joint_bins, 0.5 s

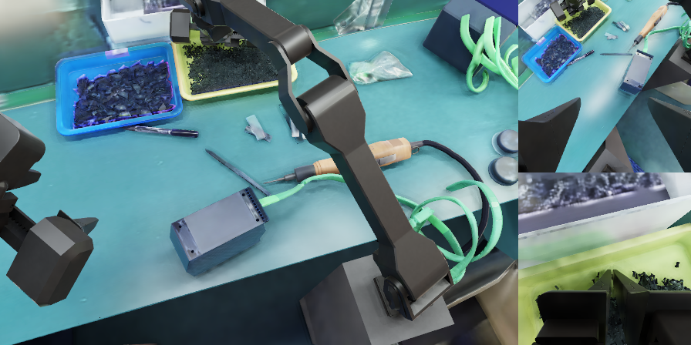R joints 20 151 133 -49 20 36, 577 -163 17, 47 -20 -86, -35 -94 3, 1. L joints -52 76 95 -80 0 1, 173 89 301, 30 -39 -87, -79 -61 0, 79. Camera -3 -66 683, 37 -11 -92, -28 -96 1

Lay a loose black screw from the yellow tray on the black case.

140 77 99 101 133 140 0 128 128 128 128 128 128 234
